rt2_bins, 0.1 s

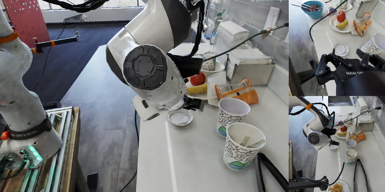R 501 -107 96, 45 56 -70, 78 -62 2, 89. Camera 292 -540 446, 17 82 -55, 97 -23 -4

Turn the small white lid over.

0 128 128 125 131 126 128 0
